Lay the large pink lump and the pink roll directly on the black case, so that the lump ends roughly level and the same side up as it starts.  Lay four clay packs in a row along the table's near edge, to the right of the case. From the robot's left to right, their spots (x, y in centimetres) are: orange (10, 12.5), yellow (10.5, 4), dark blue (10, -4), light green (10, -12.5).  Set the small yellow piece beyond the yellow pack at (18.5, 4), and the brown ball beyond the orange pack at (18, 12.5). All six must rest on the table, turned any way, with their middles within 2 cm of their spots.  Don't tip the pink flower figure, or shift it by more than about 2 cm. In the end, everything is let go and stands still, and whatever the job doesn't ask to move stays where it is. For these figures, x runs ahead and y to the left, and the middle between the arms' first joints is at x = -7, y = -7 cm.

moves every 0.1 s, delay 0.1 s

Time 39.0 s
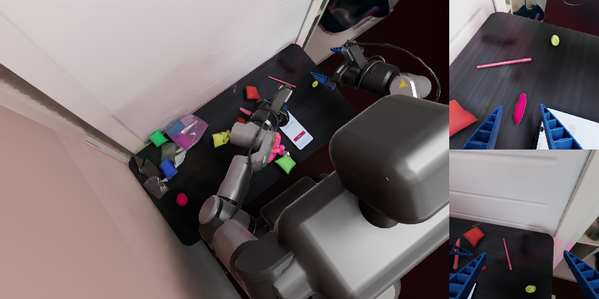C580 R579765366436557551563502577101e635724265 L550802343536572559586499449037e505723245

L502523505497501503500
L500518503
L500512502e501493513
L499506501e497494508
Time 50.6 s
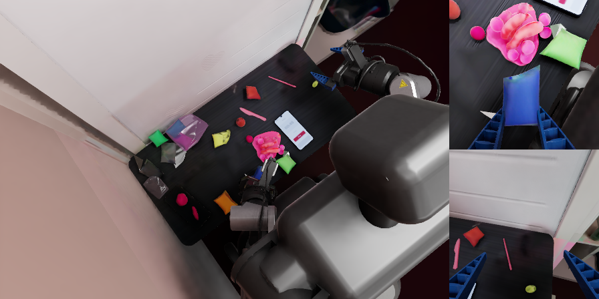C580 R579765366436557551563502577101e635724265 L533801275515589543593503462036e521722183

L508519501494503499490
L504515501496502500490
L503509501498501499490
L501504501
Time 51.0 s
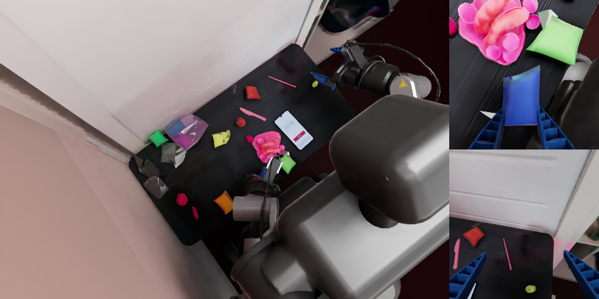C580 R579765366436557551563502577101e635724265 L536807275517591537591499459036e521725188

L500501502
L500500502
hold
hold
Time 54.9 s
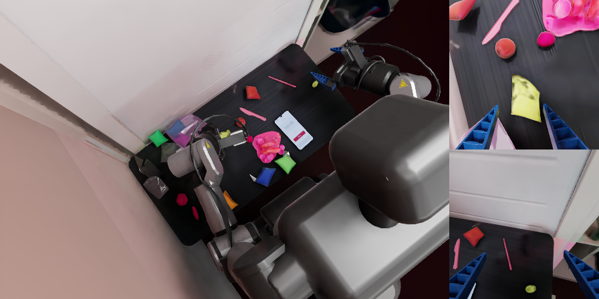C580 R579765366436557551563502577101e635724265 L498798312528588538530530409055e509730227

L500499505502504500500e503499507
L500499504502503500500e502500504
Le501500502
hold
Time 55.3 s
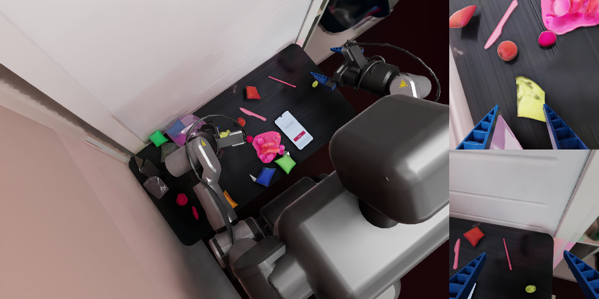C580 R579765366436557551563502577101e635724265 L498798313530587539526532409055e510729230

hold
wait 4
L501503500496499498508
L502506499492499497508
L501508500488499496500
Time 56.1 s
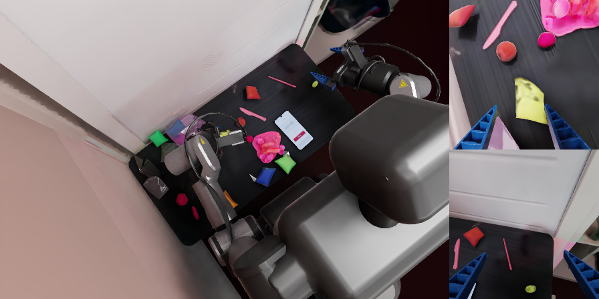C580 R579765366436557551563502577101e635724265 L498799313532588534528526408062e507728233

L502511500485499495500e471484528
L501510502485499495500e469480530
L497510499485500497500
L499511501491500498500
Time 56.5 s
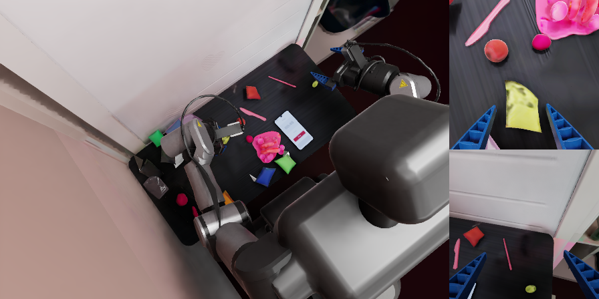C580 R579765366436557551563502577101e635724265 L499804312538591515531503405063e500723243

L501513502496500499500
L501512500e491492508
L500509500e489493503
L496506497
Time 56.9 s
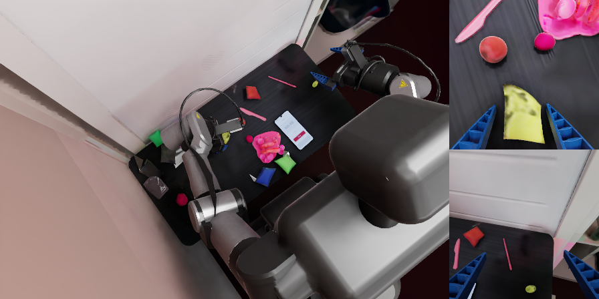C580 R579765366436557551563502577101e635724265 L500809313539591513531500405063e497718250

L498502498
hold
hold
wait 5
L499500500500500500460
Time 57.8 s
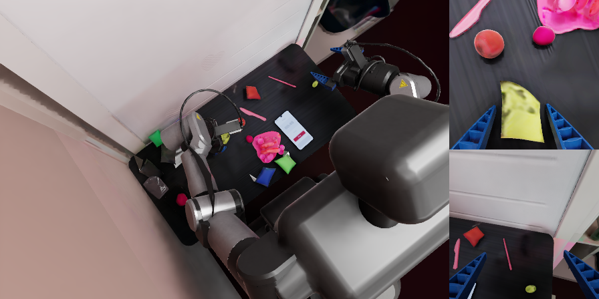C580 R579765366436557551563502577101e635724265 L500809313539591512531499405063e496718250

L499500500500500500460
L500500500500500500460
L500501499500500500463
L500501499500500500463
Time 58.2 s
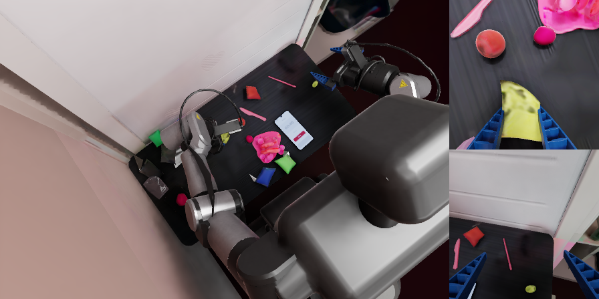C580 R579765366436557551563502577101e635724265 L500809313539591512531500405038e496718249

L500501499500500500463
L501493499501499500490
L501485498503499501490
L504478490505495501490
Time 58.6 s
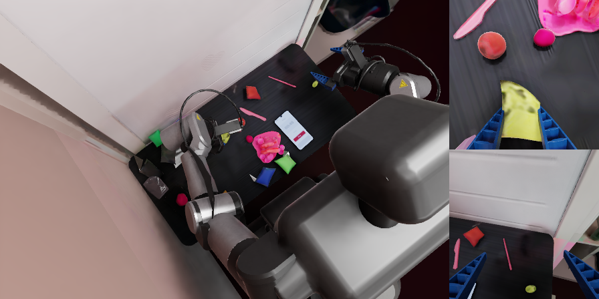C580 R579765366436557551563502577101e635724265 L500806313538591515532502405038e495720243

L509476481505491501490e494516444
L517487462503481500490e501517426
L525499447501475499490
L530505439500472498490
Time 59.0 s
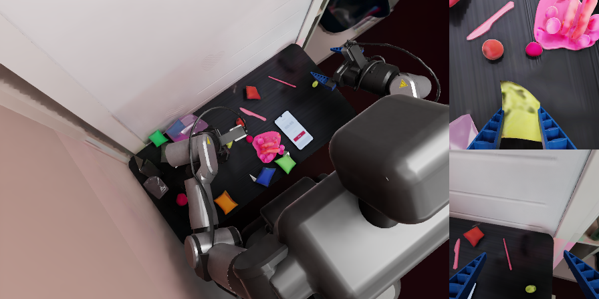C580 R579765366436557551563502577101e635724265 L505800300531591528556506417038e499726219

L529504441501471498490
L526502447501474498490e539491430
L524502452500476497490e538484442
L519506462499481498490
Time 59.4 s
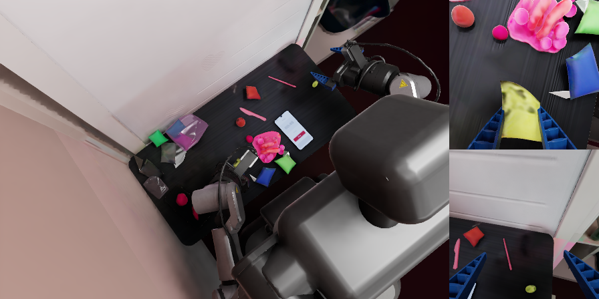C580 R579765366436557551563502577101e635724265 L515801279520590540584506445038e515726192

L516509471499484498490
L512513482498491498490
L509518487495496497490
L504516495496498498490e491502504
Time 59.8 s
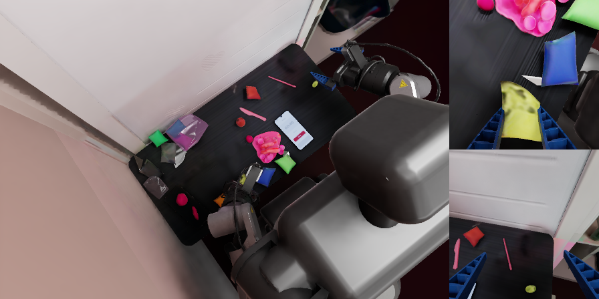C580 R579765366436557551563502577101e635724265 L519806269516591539591501459038e524722183

L501511499498499499490e487502504
L499505500
hold
hold
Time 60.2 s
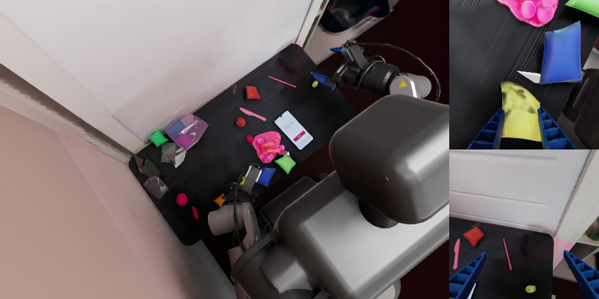C580 R579765366436557551563502577101e635724265 L519809269517591537591500459038e522723184

hold
L501500500499500500524
L501500500499500500524
L500494500500500500520
L500488501
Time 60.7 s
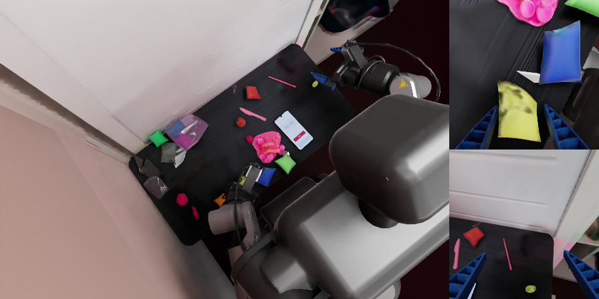C580 R579765366436557551563502577101e635724265 L520808269517591537591500459060e521723184

L500482500e493497495
L499479499e492496494
L500487500
L500496501
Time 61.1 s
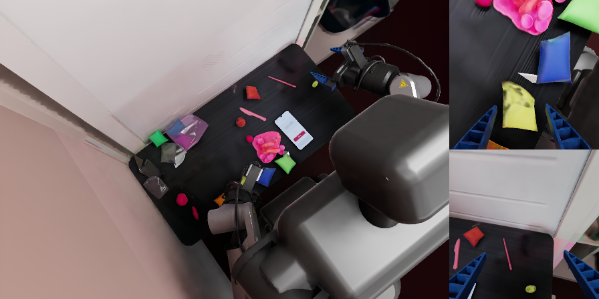C580 R579765366436557551563502577101e635724265 L520802269517591537591500459061e520722183

hold
hold
L492499503501497500500e500501502
L470496515503490502500e501504507
L442492527506480503500e503508515
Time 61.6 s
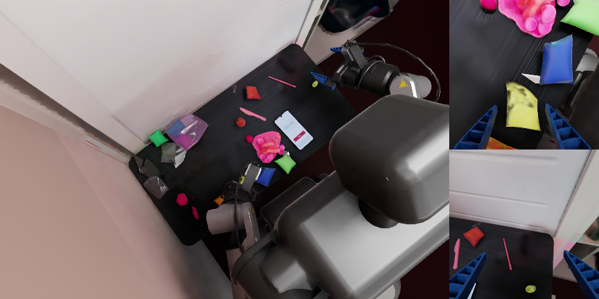C580 R579765366436557551563502577101e635724265 L515801271514591540594501465061e520723185

L419486533509472504500e504511521
L406481528511466503500e505511524
L404478519512464502500e506511525
L409479507512464500500e506510525
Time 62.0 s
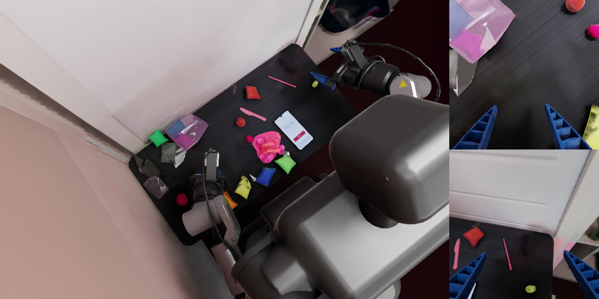C580 R579765366436557551563502577101e635724265 L479794283488584553599507511061e522727192

L424482497512468499500e506508522
L443487492509476499500e506505517
L467494492505485499500e504503512
L487497497503494499500e502501505
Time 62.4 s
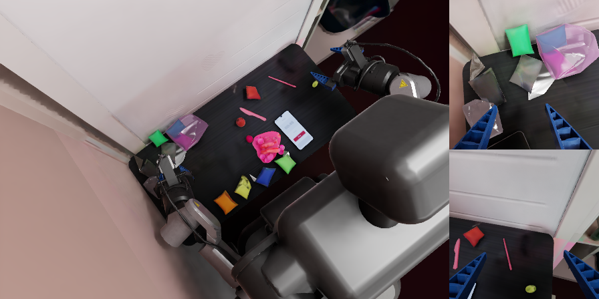C580 R579765366436557551563502577101e635724265 L455789281470577556589502546061e524729199

L498500500
hold
hold
hold
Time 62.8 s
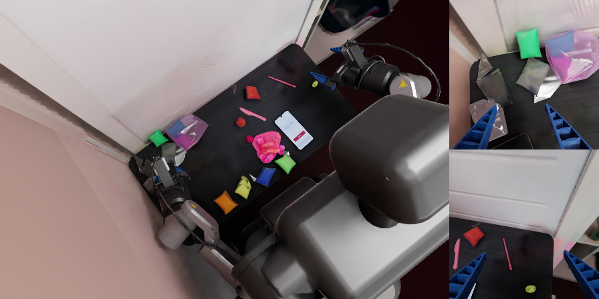C580 R579765366436557551563502577101e635724266 L454789281470577557589501546061e524729200

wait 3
R500503500500497499460
R501505500500493497460
R502510500500488495460e530491523
R503512500500485493477e534488530
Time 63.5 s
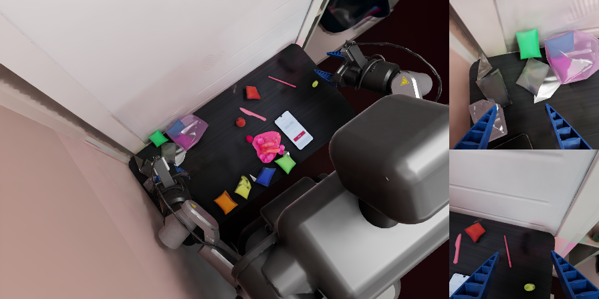C580 R579766366433559545556500583055e640723271 L454789281470577557589501546061e525729200

R506519498500480490489
R504521499501476489500
R505522501500473488500
R505522501500472488500
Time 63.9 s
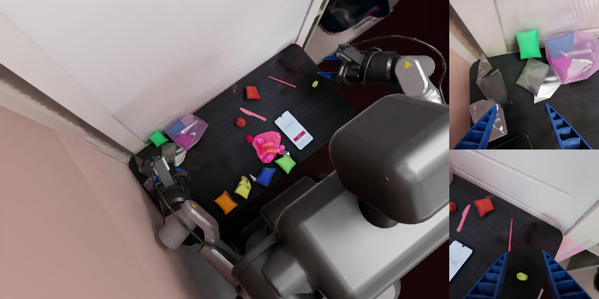C580 R582775365432570522524493597044e648719287 L454789281470577557589501546061e525729200

R505522503501472488500
R505523501500472487500
R504522502500472487500
R504522502500471488500
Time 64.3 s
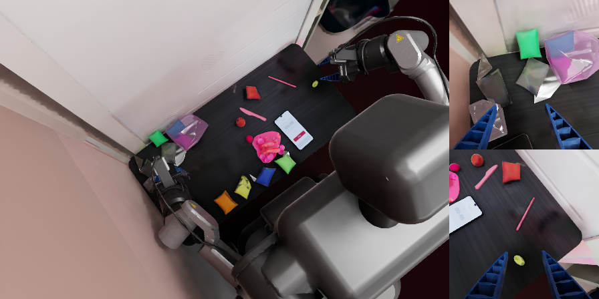C580 R585785364443582496480492598044e647714307 L454789281470577557589501546061e525729200

R504521502500473489500e482483546
R504519503501475489500e480483541
R505516503501479490500
R502512502500483492500
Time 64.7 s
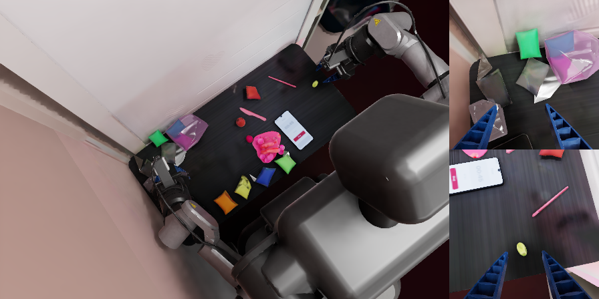C580 R587794364461589478446497584044e640709322 L454789281470577557589501546061e525729200

R501508502500489495500
R499505500500493497500e492492513
R500503499500496498500e498493508
R502501501
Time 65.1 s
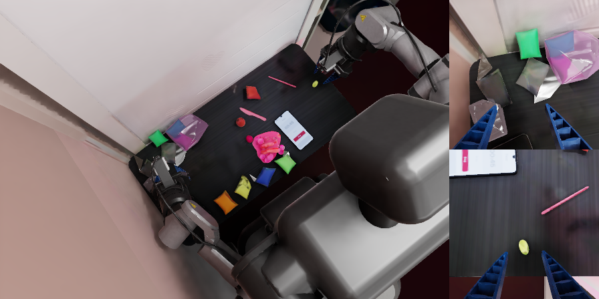C580 R587796364469591474436500577044e635707327 L454789281470577557589501546061e525729200

hold
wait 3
R499511499500500500492
R497521497500500500492
R495527494499501500495
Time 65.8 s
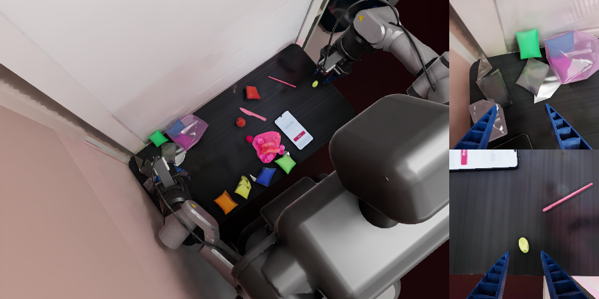C580 R587801364469592474435500576037e633708328 L454789281470577557589501546061e525729200

R495527495
R496521497
R497514498
R498507500
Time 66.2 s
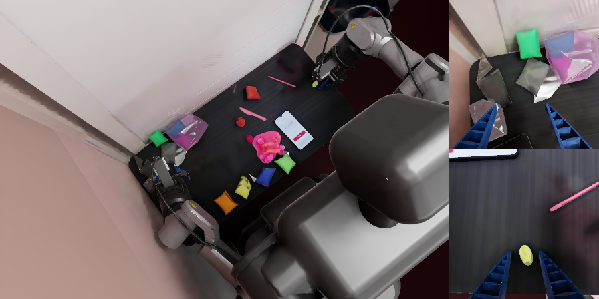C580 R586809363469591474436500577036e627710328 L454789281470577557589501546061e525729200

R498502499
hold
hold
hold
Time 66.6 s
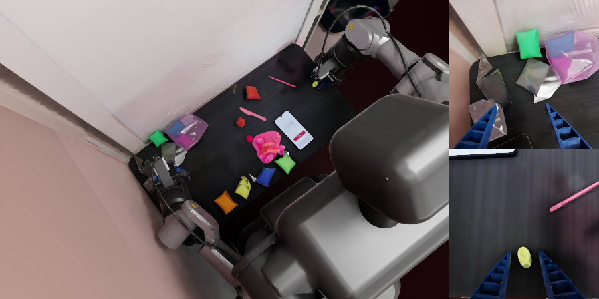C580 R586810363469591474436500577036e625710328 L454789281470577557589501546061e525729200

hold
R500501499500500500464
R500501500500500500464
R500500500500500500479
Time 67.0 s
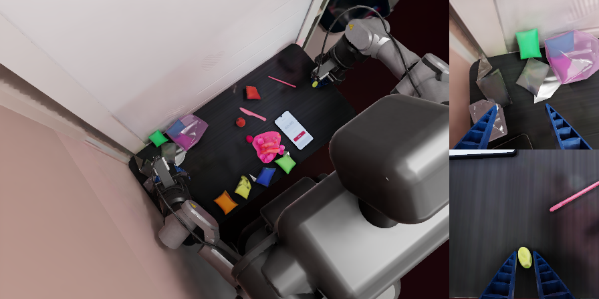C580 R586810363469591474436500577010e626710328 L454789281470577557589501546061e525729200

R500500500500500500491
R500500500500500500491
R501500500500500500491
R500493499
R500485499
R498473498501501500491
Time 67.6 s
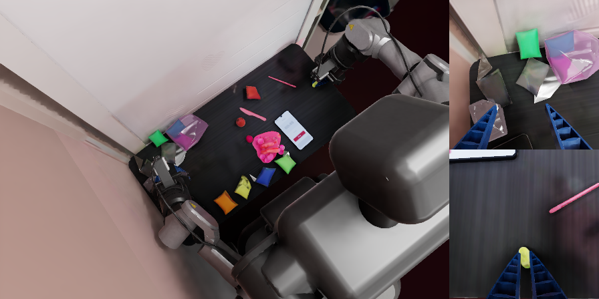C580 R585807363469591474436501577010e629710327 L454789281470577557589501546061e525729200

R496464496
R481471480501503501491
R467481466500506500491e522498489
R458492454500506501491e512504487
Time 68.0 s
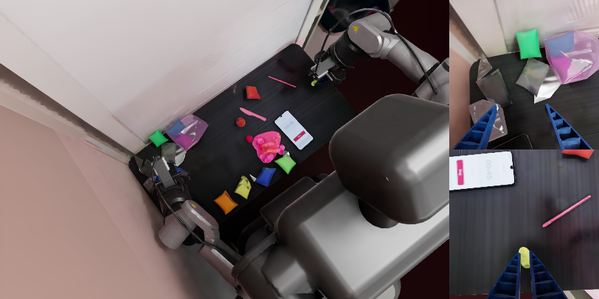C580 R577796355467591477443500582010e637710323 L454789281470577557589501546061e525729200

R456499451500506500491
R452502448499506501491
R450500449500506501491
R450500448500507501491
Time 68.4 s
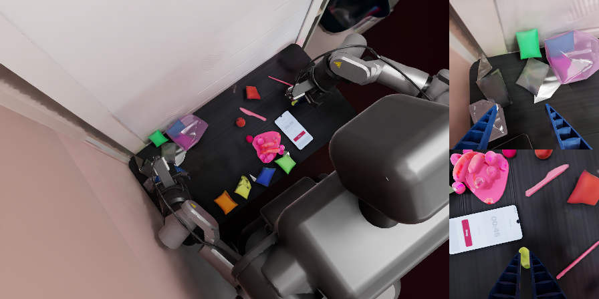C580 R559796337466592481453500588010e636715317 L454789281470577557589501546061e525729200

R449499447499506502491
R450500447499506501491
R451500449499507501491
R449498449500507501491
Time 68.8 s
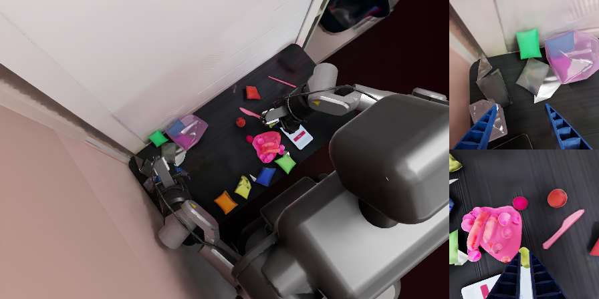C580 R539797316463592485464500593010e626723307 L454789281470577557589501546061e525729200

R450498449500507501491
R451498450499506501491
R455500453499506500491e462506485
R460501459499506500491e465502491
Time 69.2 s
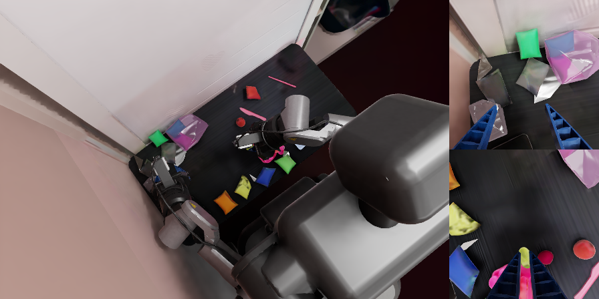C580 R519797297461592489476501597010e611728297 L454789281470577557589501546061e525729200

R463503464501505501491
R474514475501504501491
R483523480e481497500
R494526492e487496510
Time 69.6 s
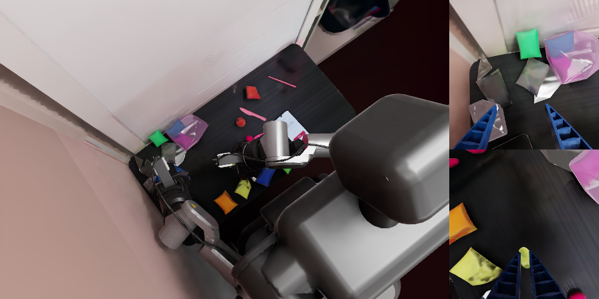C580 R508802285459591492482501598010e601729293 L454789281470577557589501546061e525729200

R497522499501499499491
R499517502
R499511500
R499505500e496497512
